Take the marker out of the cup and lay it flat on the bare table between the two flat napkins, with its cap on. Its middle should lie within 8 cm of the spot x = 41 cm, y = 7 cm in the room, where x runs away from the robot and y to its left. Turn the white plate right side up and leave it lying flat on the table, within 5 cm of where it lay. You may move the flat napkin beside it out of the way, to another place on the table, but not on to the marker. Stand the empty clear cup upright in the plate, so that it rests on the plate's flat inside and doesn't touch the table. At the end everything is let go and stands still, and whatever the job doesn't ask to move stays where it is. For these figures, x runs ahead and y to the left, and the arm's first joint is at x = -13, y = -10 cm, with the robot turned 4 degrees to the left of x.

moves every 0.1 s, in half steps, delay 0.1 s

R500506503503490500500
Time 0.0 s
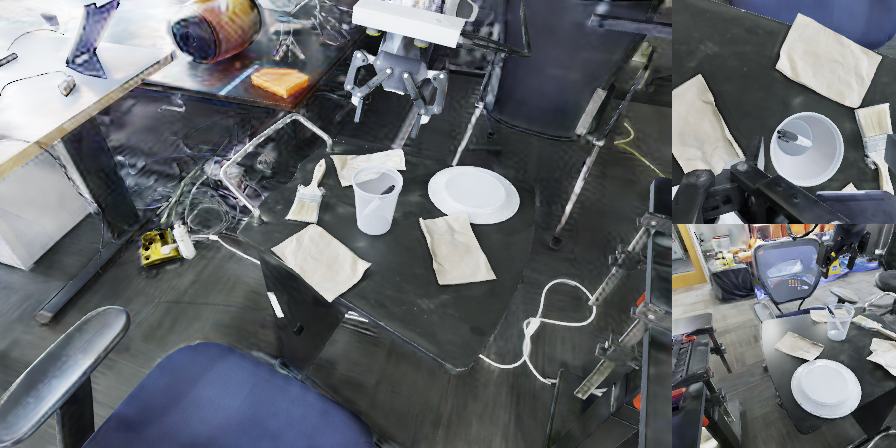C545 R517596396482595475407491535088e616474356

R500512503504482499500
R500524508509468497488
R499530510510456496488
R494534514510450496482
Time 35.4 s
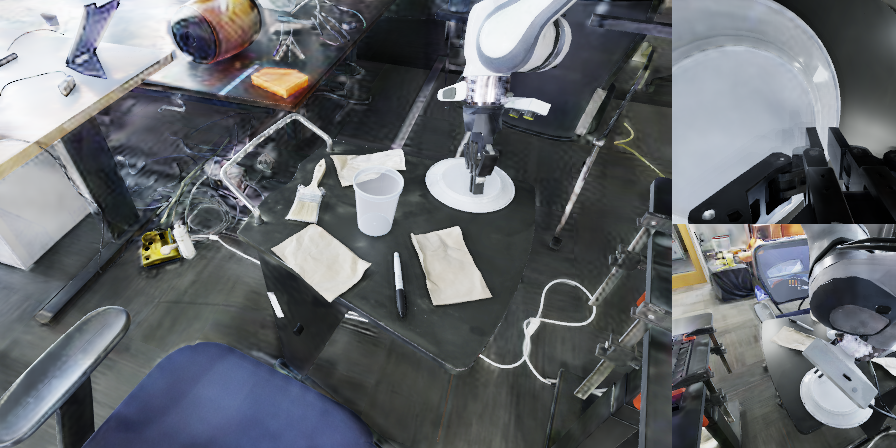C545 R570643421503590456505456410017e636500399

R501478566494500500518
R497498571492500500527
R491514576489500500518
R488520565490500499517
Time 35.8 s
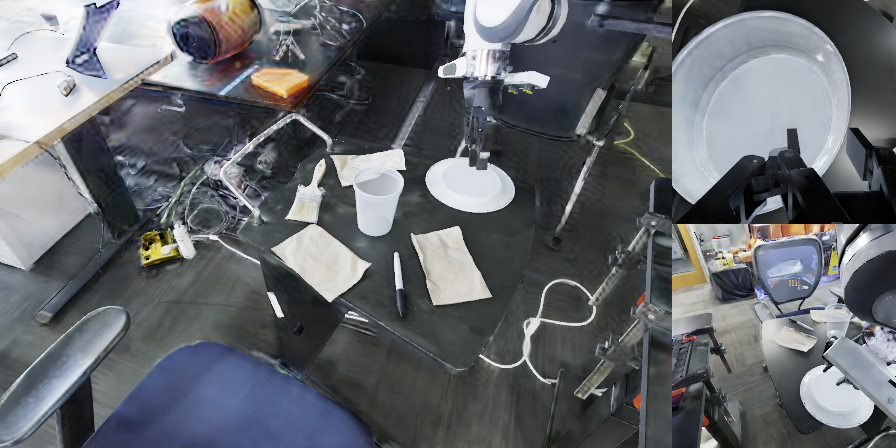C545 R572637432504589454505454411045e638501400

R487524572492500500526
R487524569492500500518
R487522566492500500517
R485522556493500499507
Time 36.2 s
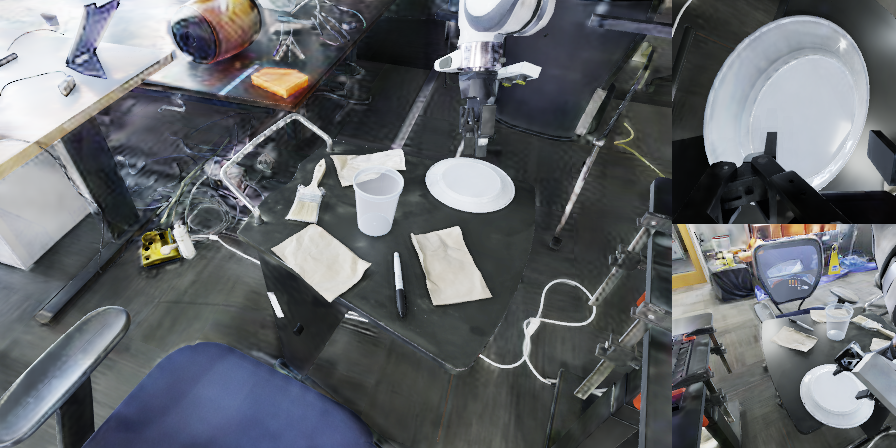C545 R572637441503586449505449414073e637510404

R484528547496500499512
R484532538499500499512
R484532532499500499510
R487530527
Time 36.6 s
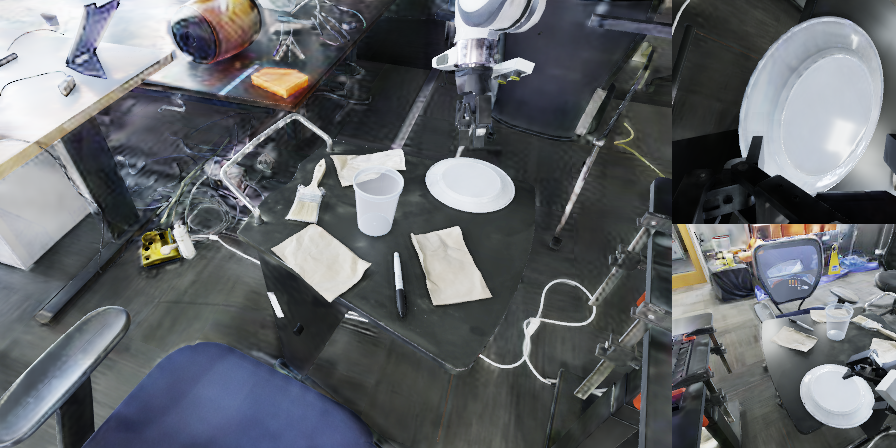C545 R571639447503584447505446416088e635518406

R489528525
R490526524500498497500
R490526524
R490524521
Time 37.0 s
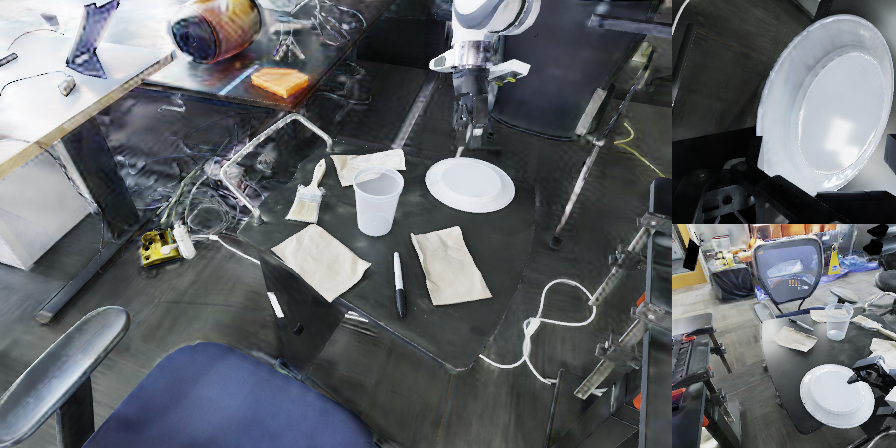C545 R571641450502584445505445417088e634523406

R491522517
R491520511
R494516508
R494514506
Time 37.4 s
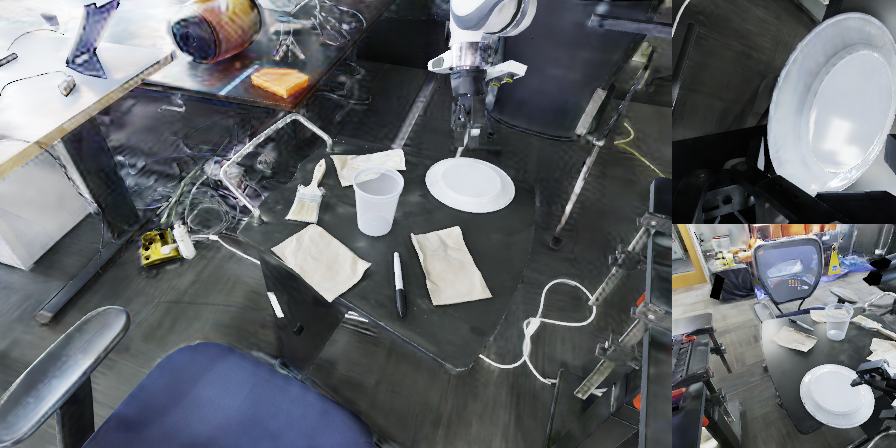C545 R571642452502583445505445417088e633527406

R493512504
R494508503
R499504501
hold
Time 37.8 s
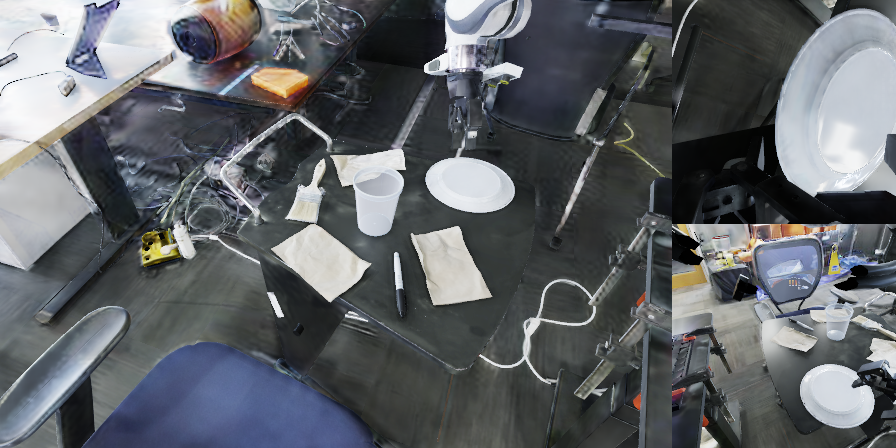C545 R570644452504584446505446416088e631529406

R504498501
hold
hold
hold
